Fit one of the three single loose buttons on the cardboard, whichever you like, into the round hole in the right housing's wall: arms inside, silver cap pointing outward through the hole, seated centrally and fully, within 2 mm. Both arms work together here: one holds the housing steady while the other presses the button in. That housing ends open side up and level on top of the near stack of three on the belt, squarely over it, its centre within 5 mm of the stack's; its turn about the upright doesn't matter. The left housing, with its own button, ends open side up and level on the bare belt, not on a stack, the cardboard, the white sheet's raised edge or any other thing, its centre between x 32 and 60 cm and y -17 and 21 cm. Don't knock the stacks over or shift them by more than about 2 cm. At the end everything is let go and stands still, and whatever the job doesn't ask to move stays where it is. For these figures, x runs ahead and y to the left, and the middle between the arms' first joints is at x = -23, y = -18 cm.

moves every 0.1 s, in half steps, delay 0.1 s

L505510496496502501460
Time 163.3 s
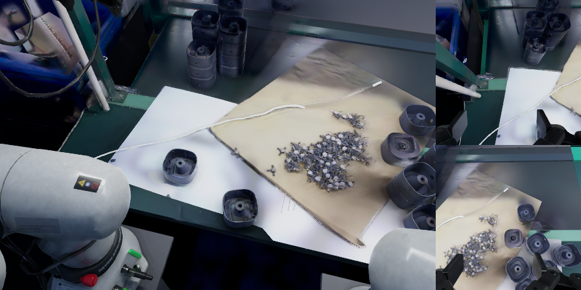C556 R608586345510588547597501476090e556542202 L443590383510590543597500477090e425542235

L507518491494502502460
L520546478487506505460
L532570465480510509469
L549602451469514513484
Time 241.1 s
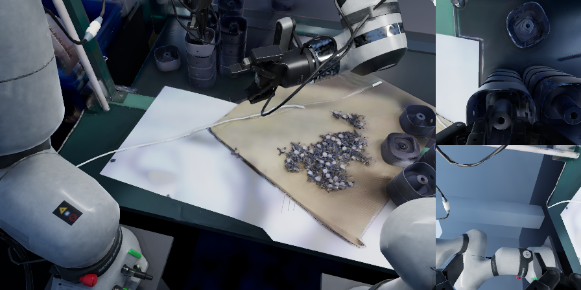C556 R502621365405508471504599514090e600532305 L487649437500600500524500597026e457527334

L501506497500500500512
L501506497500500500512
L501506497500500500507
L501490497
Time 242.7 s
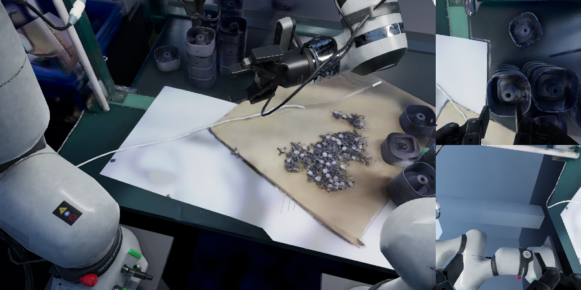C556 R502621365405508471504599514090e600532305 L487629434501600501525498597038e451521325

L494478489
L494478489
L494478489
L495478491
L498482494
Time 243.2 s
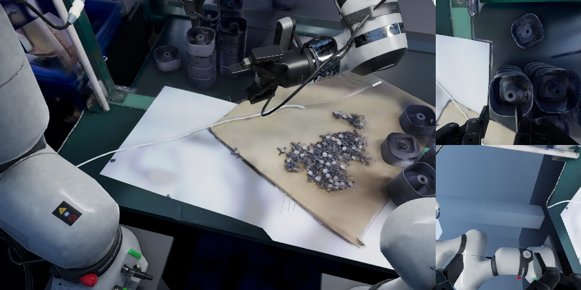C556 R502621365405508471504599514090e600532305 L486627433500600501524499597038e451521324

L499488498
L500496500
hold
L501504502
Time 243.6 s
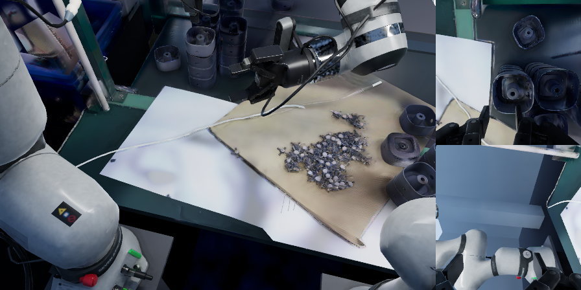C556 R502621365405508471504599514090e600532305 L486625432500600501524499597038e450520323

L501504502
L501504502
L501504502
L501504502
L501504502
L501504502
L501504502
L501504502
L501504502
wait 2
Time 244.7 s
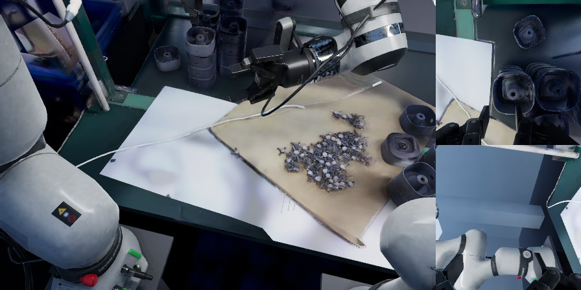C556 R502621365405508471504599514090e600532305 L486626432500600500524500597038e450520324

L501498504
L501498504
L501498504
L501498504
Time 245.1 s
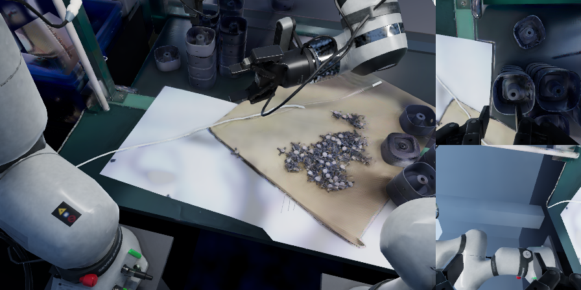C556 R502621365405508471504599514090e600532305 L486626432500600500524500597038e451520324

L501498504
L501498504
hold
hold
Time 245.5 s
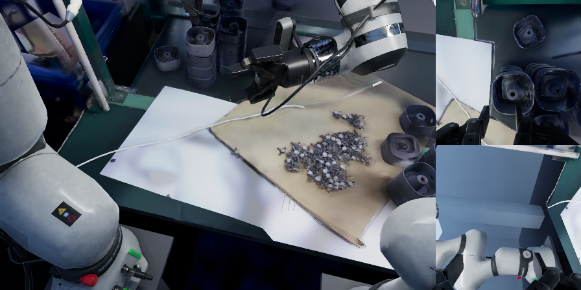C556 R502621365405508471504599514090e600532305 L486626433500600501524499597038e451520324

hold
hold
hold
hold
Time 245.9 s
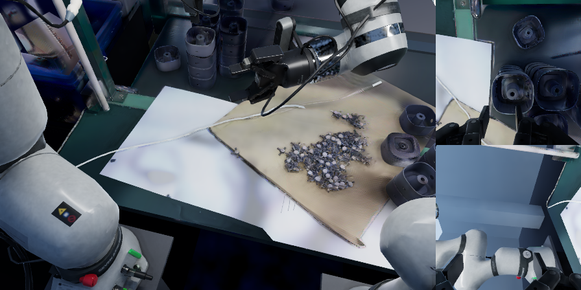C556 R502621365405508471504599514090e600532305 L486626433500600501524499597038e451520324

done
